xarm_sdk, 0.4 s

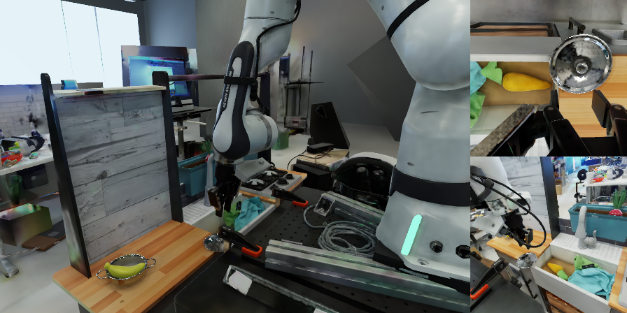R 491 -37 103, 11 1 -99, -5 100 1, 37. Camera 4 569 509, 57 -77 -29, -81 -59 0
arm.set_servo_cartesian([490.8, -36.7, 102.6, 179.7, 6.4, -177.4])
arm.set_gripper_position(373)

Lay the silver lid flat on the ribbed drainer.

arm.set_servo_cartesian([489.3, -22.8, 85.4, 180.3, 6.6, -178.4])
arm.set_gripper_position(379)
